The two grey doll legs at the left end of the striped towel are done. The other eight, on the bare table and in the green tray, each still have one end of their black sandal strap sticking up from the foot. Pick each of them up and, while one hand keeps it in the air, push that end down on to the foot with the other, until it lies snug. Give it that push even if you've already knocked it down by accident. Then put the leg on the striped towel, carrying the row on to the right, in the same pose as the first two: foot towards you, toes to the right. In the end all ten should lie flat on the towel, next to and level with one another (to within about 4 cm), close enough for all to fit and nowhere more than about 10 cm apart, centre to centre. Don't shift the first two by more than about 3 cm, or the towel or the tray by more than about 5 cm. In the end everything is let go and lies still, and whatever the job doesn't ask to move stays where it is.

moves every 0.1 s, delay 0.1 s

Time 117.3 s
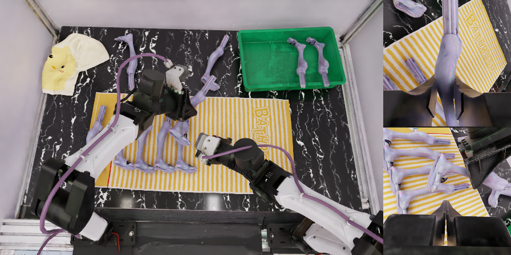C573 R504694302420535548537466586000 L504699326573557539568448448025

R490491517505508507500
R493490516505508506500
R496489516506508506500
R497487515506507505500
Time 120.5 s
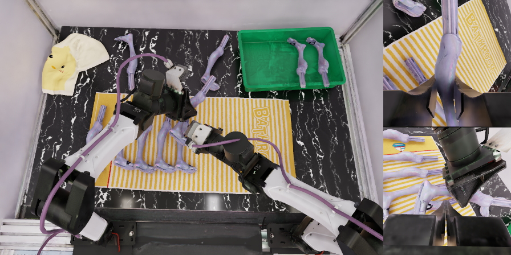C573 R497687310421526556546464581000 L504699326573557539568448448025

R494510494
R492510492
R494509495
R495508497
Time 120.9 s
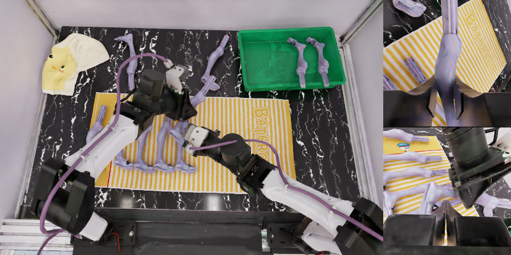C573 R495688307420527553543465583000 L504699326573557539568448448025

R496508498
R494508496
R493508495
R493508496
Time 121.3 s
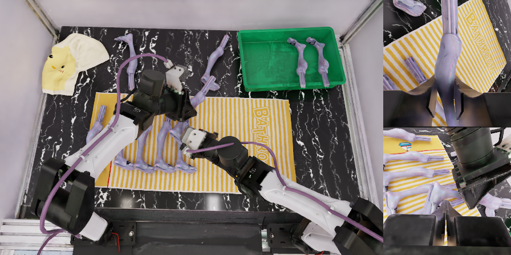C573 R494689306421528555544464582000 L504700325573557538568448448025

R495508497
R497507499
R498506500
R499505500
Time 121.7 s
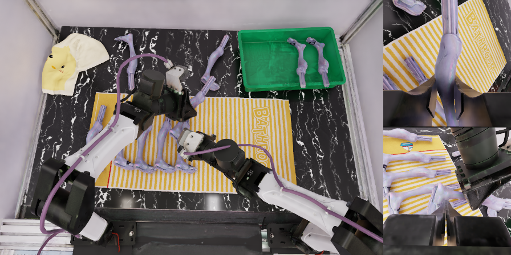C573 R493689305421528554544464582000 L504700325572557538568448448025

R499505500
R499504500
R499504500
R499503499
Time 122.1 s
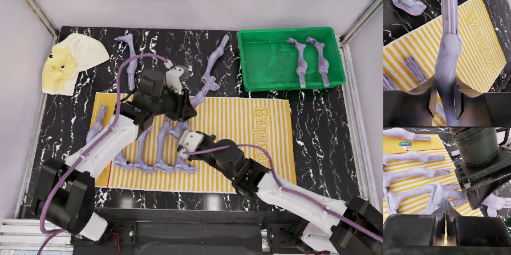C573 R493690306422528556545464582000 L504700325573557538568448448025

R499502499
R499501498
hold
hold
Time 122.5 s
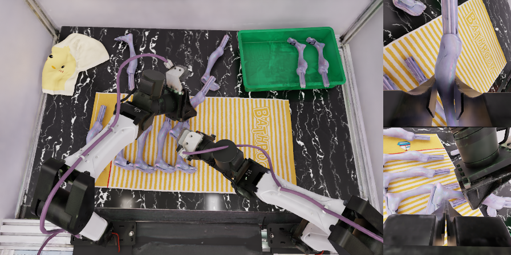C573 R493690306422528556546464581000 L504699325573557538568448448025

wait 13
R506500504
R510499508
R514498511
R514498510
R517498508 L499501499
R518498507 L499503497
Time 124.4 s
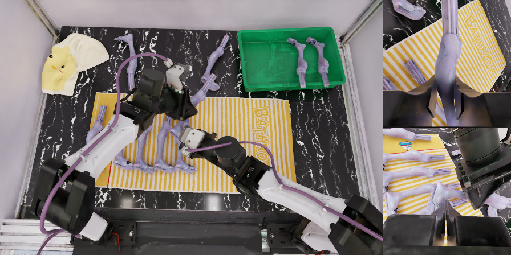C573 R494691307420529553544466583000 L504698327573555540567449447025

R520497506 L498505496
R521496507502503499500 L498505496
R521495508503503499500 L498504496
R521494509503504499500 L499505496
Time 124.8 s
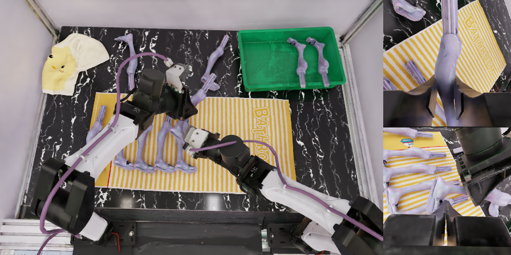C573 R496691306420529552542467584000 L504698327573555540567449447025

R518495509503504499500 L499505496
R515495509503504499500 L498504496
R513496508503503499500 L498504497
R513496509503504499500 L499503498
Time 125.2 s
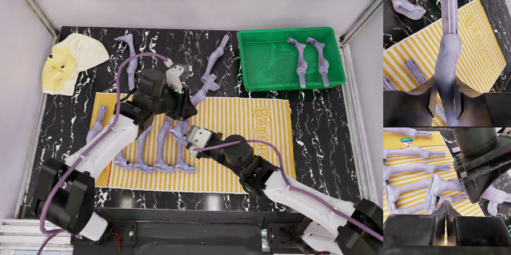C573 R498691306420529552542467584000 L504699326573556539568449447025

R513496509503504499500 L499502498
R513496509503504499500 L500502499
R512496508503504499500
R507496505503503500500
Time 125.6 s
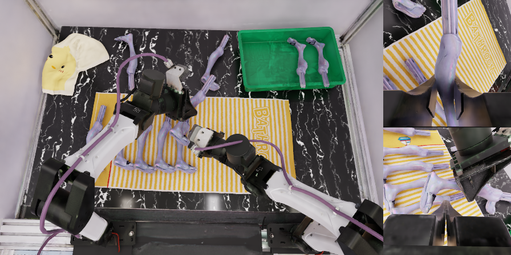C573 R500690307421529553544466583000 L504699326573557539568448448025

R503498503
R502500502
R500500502
R500499502
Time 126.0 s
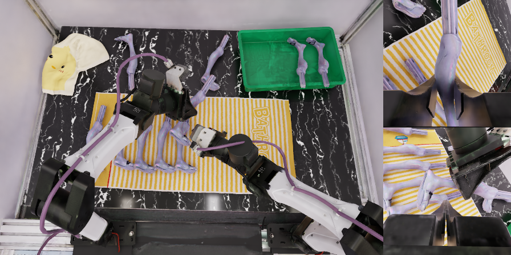C573 R501690308421529554544465583000 L504699326573557539568448448025

R499499502
R499498501
R499498501
hold
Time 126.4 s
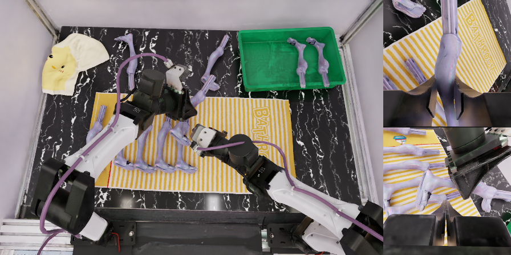C573 R501690308421528555545464582000 L504699326573557539568448448025

hold
hold
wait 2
R515500498498502499500 L502505494500496505490
R529498497497504498500 L505510488500491509490
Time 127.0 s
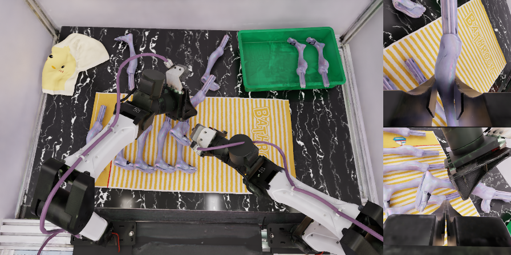C573 R501690308421528555545464582000 L504699326573557539568449448025

R535496495496505498500 L506511486500489511490
R538496503495507498514 L505509485501486512490
R537502510492509497506 L501506490503483513490
R536512514489510495505 L497507492503481513490
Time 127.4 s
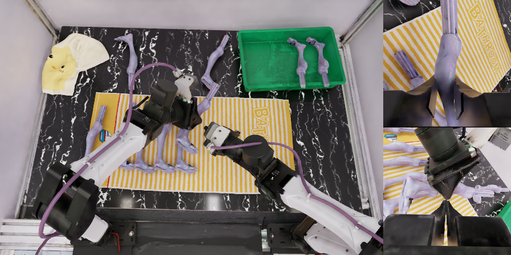C573 R513685311427527562552464577010 L508704320563564543576456453025

R537516516487512495504 L497509491504480513490
R535511517487513496509 L495511490505480513490
R534503520488513498507 L494511491506480513490
R534496524489514499510 L494509492508479512490
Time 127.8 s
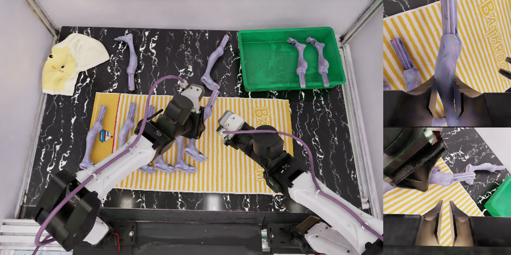C573 R526692316438539568561470573012 L511708314550570552586467461025

R533491526489515500510 L495507494511479511490
R530493523489514500507 L494506496511479510490
R531498523488515499511 L494508500512481508490
R533502523487516498510 L494509504512483505490
